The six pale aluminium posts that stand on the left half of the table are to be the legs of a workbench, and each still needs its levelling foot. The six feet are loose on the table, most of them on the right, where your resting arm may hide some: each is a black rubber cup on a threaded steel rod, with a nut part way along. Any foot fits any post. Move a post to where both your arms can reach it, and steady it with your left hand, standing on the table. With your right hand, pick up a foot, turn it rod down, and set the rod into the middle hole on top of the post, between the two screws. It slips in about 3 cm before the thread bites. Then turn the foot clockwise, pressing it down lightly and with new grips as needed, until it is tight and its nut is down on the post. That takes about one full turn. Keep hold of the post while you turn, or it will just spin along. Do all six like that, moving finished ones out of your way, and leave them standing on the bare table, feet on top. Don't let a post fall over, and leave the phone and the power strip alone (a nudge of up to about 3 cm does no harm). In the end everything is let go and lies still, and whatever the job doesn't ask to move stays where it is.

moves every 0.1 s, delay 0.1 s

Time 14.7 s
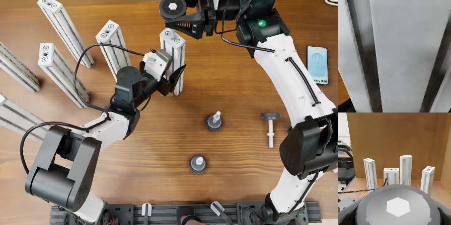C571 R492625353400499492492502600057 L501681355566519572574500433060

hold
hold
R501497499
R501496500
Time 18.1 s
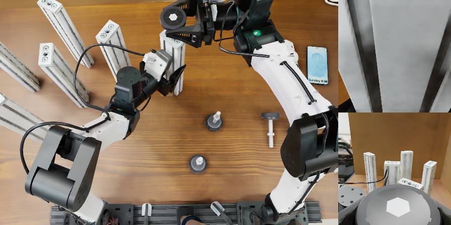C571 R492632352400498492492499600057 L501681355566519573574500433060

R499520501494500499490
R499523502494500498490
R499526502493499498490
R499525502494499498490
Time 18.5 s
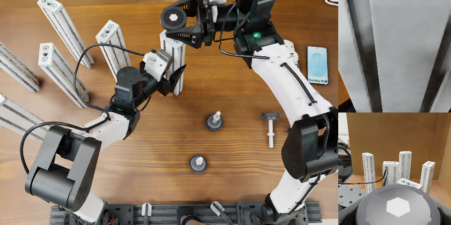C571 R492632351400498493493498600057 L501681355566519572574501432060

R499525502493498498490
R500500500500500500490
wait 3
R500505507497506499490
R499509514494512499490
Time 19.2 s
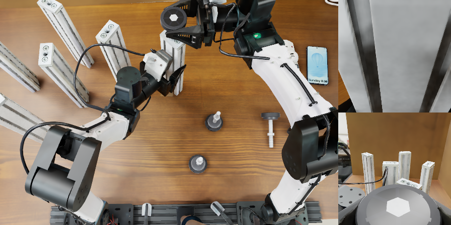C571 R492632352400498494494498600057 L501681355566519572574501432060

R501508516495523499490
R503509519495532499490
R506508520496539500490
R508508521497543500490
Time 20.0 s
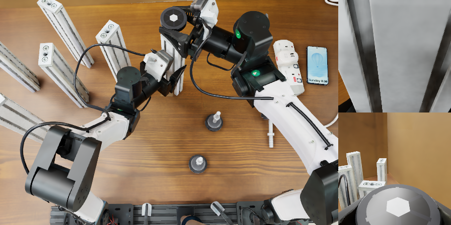C571 R493631354415499552552499585057 L501681354567519572573501432060

R519510517497549501490
R521510515497549501490
R522510512497550500490
R523510509497549500490
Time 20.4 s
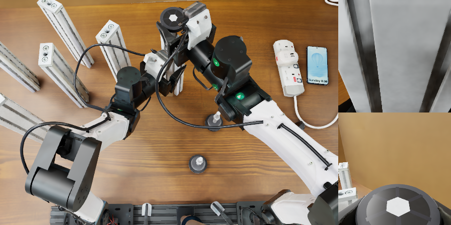C571 R495632355444498583583499556057 L501681354567519572573501432060

R522510507498549500490
R520510507498549500490 L498500501
R518510506498549500490 L497500502
R518509503498549500490 L498500502
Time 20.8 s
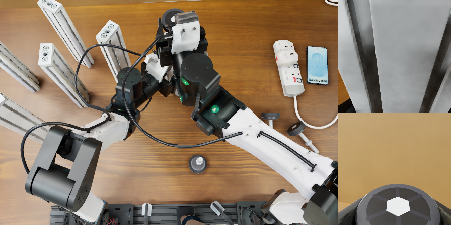C571 R498632355484498599599500516057 L502681354568519571572501431060

R516508500498548500490
R514507498499547499490
R511509498499542499490
R507509499499537499490
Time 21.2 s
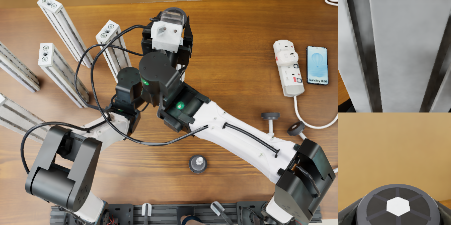C571 R500632355531498595595500469057 L501681354567519572573500432060

R505508499499528499490
R503507500499520499490
R502507500498513499539
R501506501498509499539
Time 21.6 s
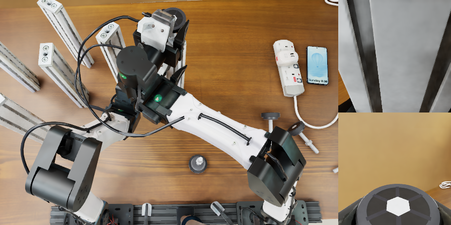C571 R501632355550498586586500450073 L501681354567519572573500432060

R499508502499506499521
R496512503499503499500
R495514504
R494515505498502497500
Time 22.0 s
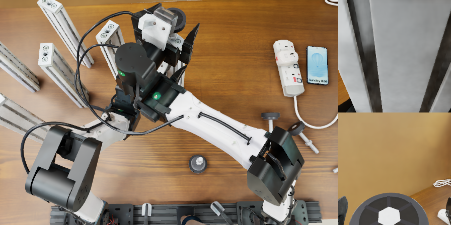C571 R502630354554498584584502446094 L501681354567519572573500432060

R488511507498493498500
R483505508499484498500
R482497506501472503500
R482494503502462504500
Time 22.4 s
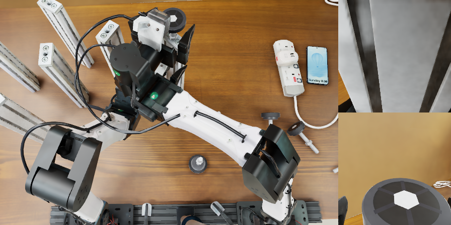C571 R498635356546499589589494454094 L501681354567519572573500432060

R484491498502454505500
R484488496502449506500
R483489493501446505500
R478493490500443504500
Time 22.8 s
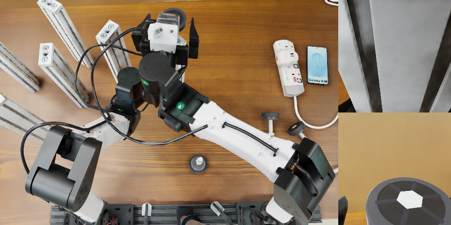C571 R497634357504500600600496496094 L501681354567519572573500432060

R476496486500442504500
R475499482500441503500
R476501477499441502500
R477501473499440502500
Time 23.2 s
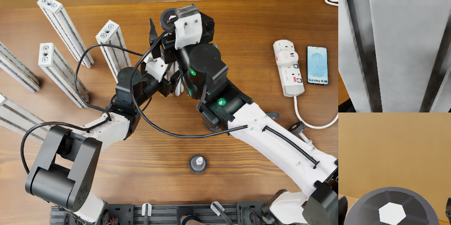C571 R496633358456501590590498544094 L501681354567519572573500432060

R480500469499440502500
R483500466499440502500
R484500466499440502500
R486499469499441501500
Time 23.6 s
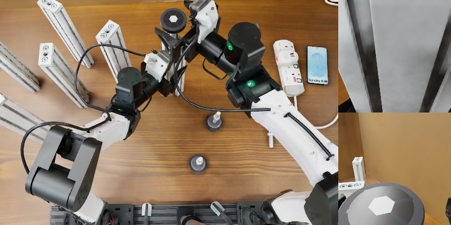C571 R495633356418501557557501582094 L501681354567519572573500432060

R490497470499442501500
R494496471500444501500
R497497475500450501500
R500499479500456501500
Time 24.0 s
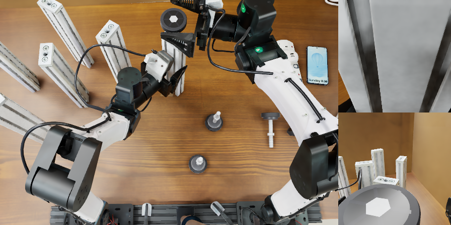C571 R492633356401500517517503599094 L501681354567519572573500432060

R501498482501466501500
R502497484502475501500
R503497486503484501500
R503496489503490502500
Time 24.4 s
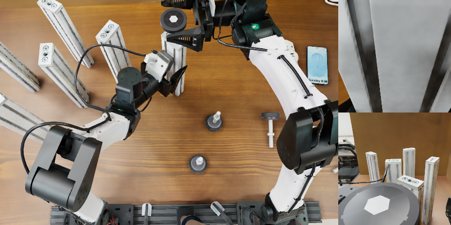C571 R491633353401499485485505599094 L501681354567519572573500432060

R503498493503494501500
R503500495501496501500
R503501497500497500500
R502501498
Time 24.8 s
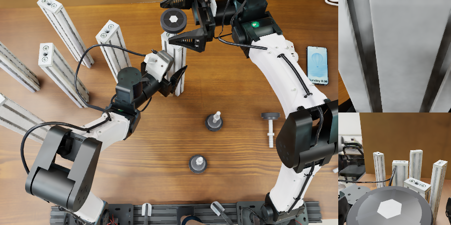C571 R492632351402499481481502598094 L501681354567519572573500432060

R501501500
hold
hold
hold
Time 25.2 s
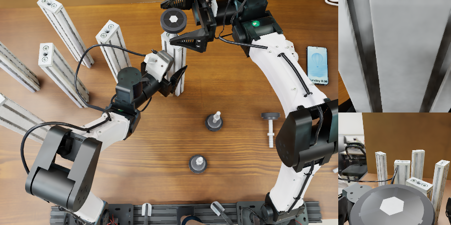C571 R492632351402499480480502598094 L501681354567519572573500432060

hold
hold
R500500500500500500460
R500500500500500500460
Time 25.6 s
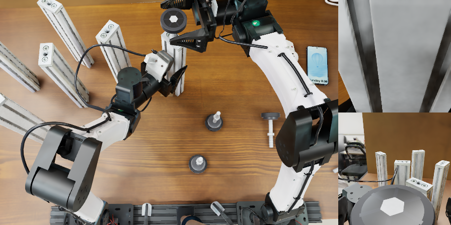C571 R492632351402499480480502598072 L501681354567519572573500432060

R500501500499500500473
R500501501499501500488
R500501501499501500488
R500502501499501500489
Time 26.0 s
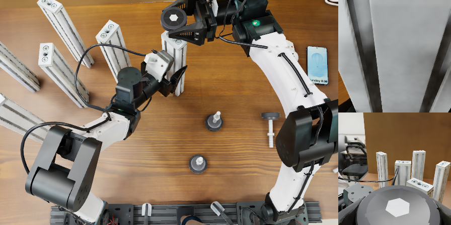C571 R492632351402499478478502598057 L501681354567519572573500432060

hold
R499504506499509500490
R499506511499518500490
R500505516498531500490
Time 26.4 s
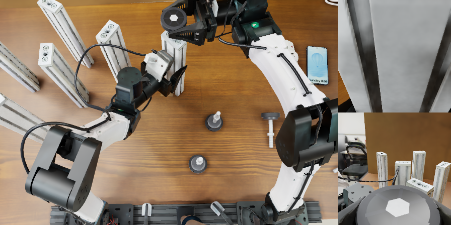C571 R492632351402498480480500598057 L501681354567519572573500432060

R501505520497540500490
R504505522497548500490
R508506523497552500490
R513506524497556500490
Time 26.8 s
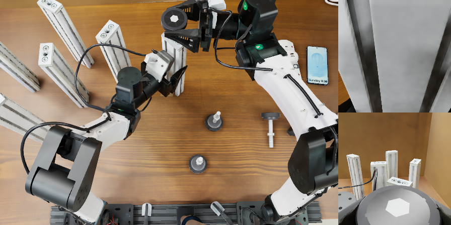C571 R493632353402498521521500598057 L502681354567519571573500431060

R516506522498557500490
R519506520498557500490
R522506517498558500490
R524506514498558500490
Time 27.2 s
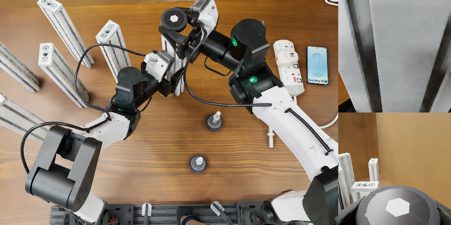C571 R494632355425498566566501575057 L501681354567519572573500431060

R526506511498558500490
R527506506498557500490
R527506502498556500490
R525505500499556500490
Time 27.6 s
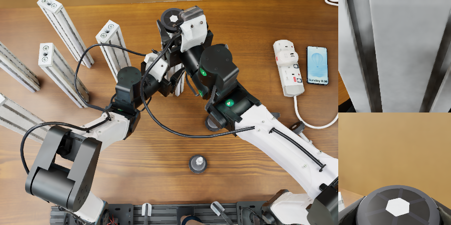C571 R497632356468498595595500532057 L502681354568519571572501431060

R524505497499555500490
R521505495499554499490
R518505493499552499490
R513504493499546500490
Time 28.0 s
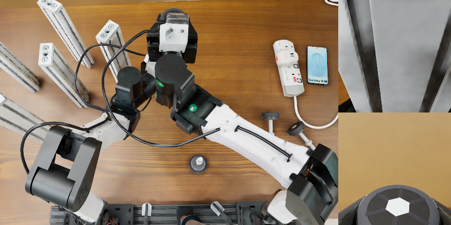C571 R499633356518498598598500482057 L501681354567519572573500432060

R509504493499540500490
R506504493499530500490
R504504494499521500490
R502504495499512500539
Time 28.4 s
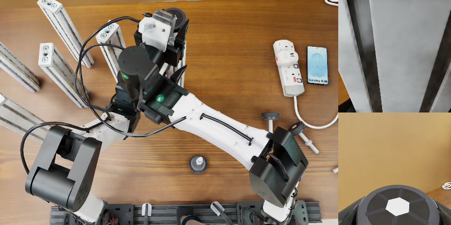C571 R500633355547498588588500453057 L501681354567519572573500432060

R501504495499507500539
R500502496500504500521
R499497497
R497496497
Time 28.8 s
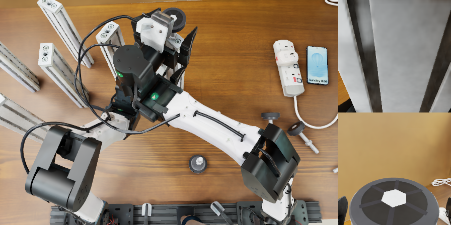C571 R501634355554499584584499446094 L501681354567519572573500432060

R496499498
R489497501499491499500
R484494505500482500500
R483491505502471505500
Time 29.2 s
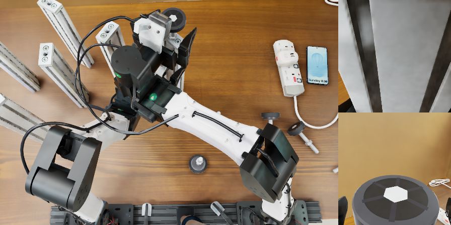C571 R499636355552499586585492448094 L501681354567519572573500432060

R484487502503461507500
R487486497503454507500
R486486496502449507500
R486490495501446505500
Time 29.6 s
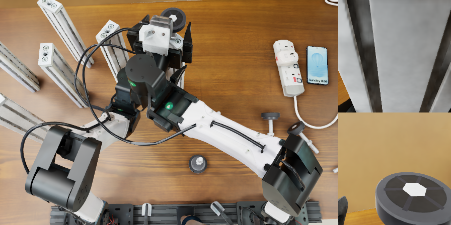C571 R496635355515500599599495485094 L501681354567519572573500432060

R482493492501444505500
R479496487501443504500
R478497482500442504500
R480497478500441503500
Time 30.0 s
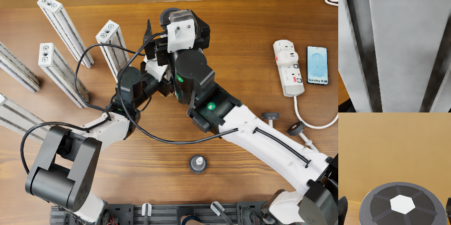C571 R496634357467501594594498533094 L501681354567519572573500432060

R482496474500441503500
R484498470500441503500
R486500467499441502500
R488499467499441502500
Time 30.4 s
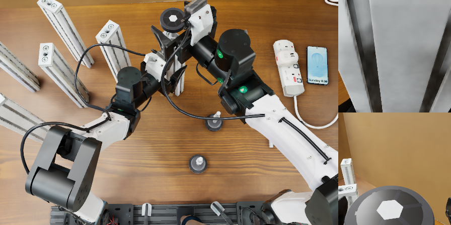C571 R495633357430501572572500570094 L501681354567519572573500432060

R490498469500441502500
R493496471500443502500
R498495472500444502500
R500495475500450501500
